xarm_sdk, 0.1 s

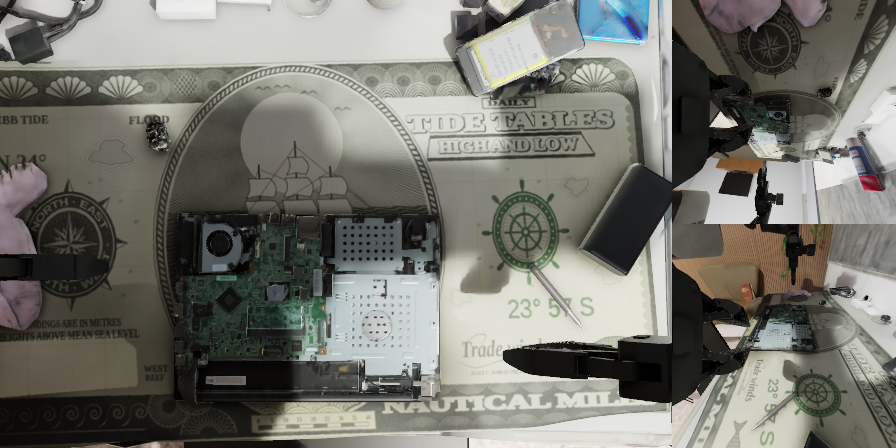R 208 -214 129, 0 74 -67, 0 -67 -74, 38. L 307 267 128, 0 -74 -67, 0 -67 74, 40. Camera 302 1 848, 7 -1 -100, 0 -100 1
right.set_servo_cartesian([207.9, -214.4, 129.3, -131.9, -0.1, -0.2])
right.set_gripper_position(353)
left.set_servo_cartesian([306.6, 267.2, 127.6, 132.0, -0.4, 0.0])
left.set_gripper_position(368)

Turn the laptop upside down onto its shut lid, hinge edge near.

right.set_servo_cartesian([206.3, -215.3, 127.8, -132.2, 0.2, -0.1])
right.set_gripper_position(366)
left.set_servo_cartesian([306.0, 267.4, 127.1, 132.1, -0.2, 0.2])
left.set_gripper_position(365)
